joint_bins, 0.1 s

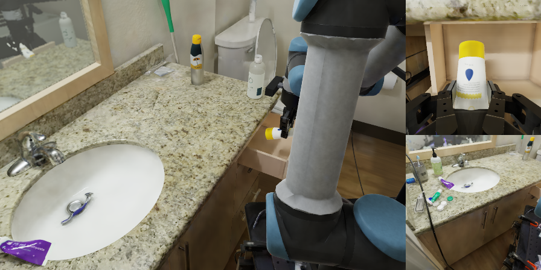R joints -283 -74 121 -137 -90 -70, 501 18 -5, -1 0 -100, 84 -55 0, 44. Camera -321 338 631, 78 -4 -62, -5 -100 0

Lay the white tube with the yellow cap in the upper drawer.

129 130 128 125 129 129 13
